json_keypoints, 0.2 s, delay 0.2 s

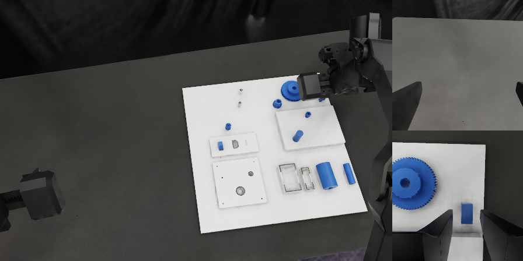R 510 -416 53, 30 -2 -95, -7 -100 0, 26. L 354 253 273, 74 2 -67, 1 -100 -2, 86. Camera 152 -6 757, 41 -8 -91, -22 -98 -1
{"right": {"points": [473.8, -413.6, 167.2, 511.6, -393.4, 52.8, 508.4, -439.2, 52.8]}, "left": {"points": [264.7, 250.4, 353.7, 354.3, 199.7, 272.5, 353.3, 305.7, 274.4]}}

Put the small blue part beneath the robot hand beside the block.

{"right": {"points": [473.4, -413.2, 153.9, 511.3, -394.2, 39.3, 507.6, -440.1, 39.7]}, "left": {"points": [264.6, 250.4, 353.7, 354.3, 199.7, 272.6, 353.3, 305.7, 274.5]}}
